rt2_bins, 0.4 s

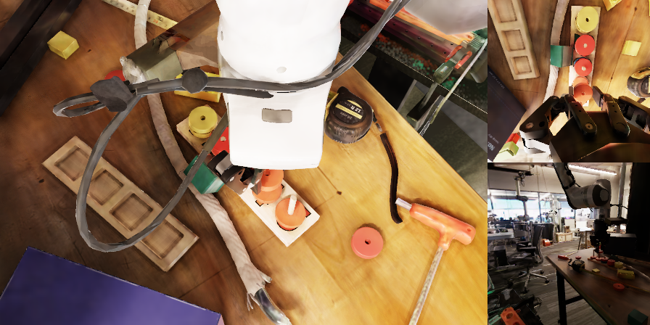R 591 72 68, 0 0 -100, -99 10 0, 36. Camera 780 204 537, -34 -30 -89, -67 75 1

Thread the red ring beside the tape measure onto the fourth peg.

0 127 127 125 128 128 128 255
